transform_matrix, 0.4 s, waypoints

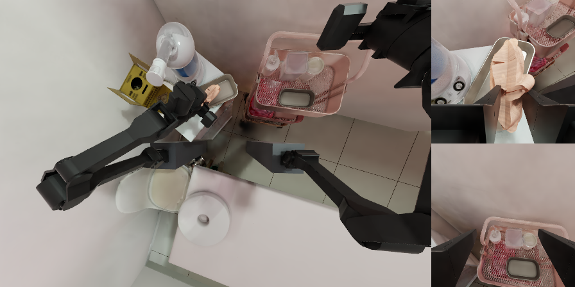R 354 -313 405, 80 -1 -60, -2 -100 -1, 86. L 251 64 216, 54 -39 -74, -69 -71 -13, 19. Camera 91 -37 709, -4 11 -99, 0 -99 -11
right matrix: 0.600 -0.015 0.800 0.354 -0.015 -1.000 -0.008 -0.313 0.800 -0.007 -0.600 0.405; gripper: 0.086
left matrix: 0.478 -0.692 0.541 0.251 -0.584 -0.710 -0.393 0.064 0.656 -0.128 -0.744 0.216; gripper: 0.019

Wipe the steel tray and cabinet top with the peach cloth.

left matrix: 0.489 -0.670 0.559 0.291 -0.596 -0.724 -0.346 0.045 0.637 -0.164 -0.753 0.197; gripper: 0.000
